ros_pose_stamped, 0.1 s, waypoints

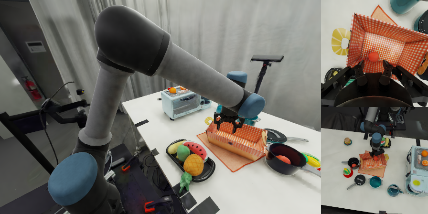R 650 -117 117, 0 0 -100, 45 -90 0, 60. Camera 105 -327 558, 49 73 -48, 80 -60 -10
pose: {position: {x: 0.6502, y: -0.1174, z: 0.1168}, orientation: {x: 0.973, y: 0.229, z: 0.000, w: 0.002}}
gripper: {position: 0.0600}

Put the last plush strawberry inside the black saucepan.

pose: {position: {x: 0.6501, y: -0.1173, z: 0.1005}, orientation: {x: 0.973, y: 0.232, z: 0.002, w: 0.001}}
gripper: {position: 0.0599}
